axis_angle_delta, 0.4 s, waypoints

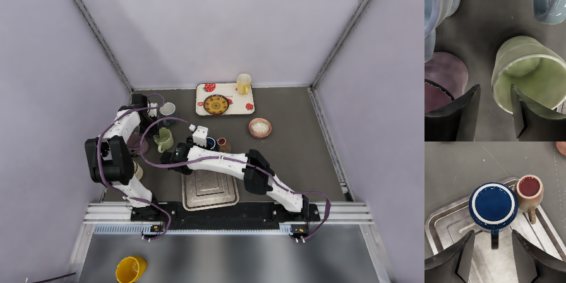R 252 84 137, 83 -31 -47, -34 -94 1, 49. L 353 339 87, 32 1 -95, -1 -100 -1, 40. Camera -108 18 852, 48 3 -88, 0 -100 -4

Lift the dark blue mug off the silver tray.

right position: 0.0 0.0 0.0; gripper: 4.7
left position: -0.6 -0.3 4.7; rotation: -0.61 0.62 0.49 0.9; gripper: 4.0
